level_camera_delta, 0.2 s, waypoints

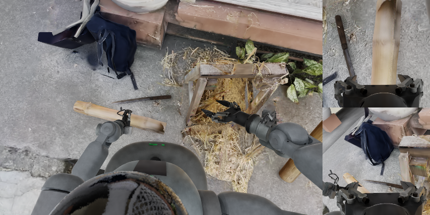R 198 761 203, -64 57 51, 76 42 49, 96. L -181 1133 213, 16 92 37, -15 39 -91, 95. Camera 1239, 0 97 25, 100 0 0

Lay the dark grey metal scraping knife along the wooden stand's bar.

R531489493497511502501 L502499522499500489501
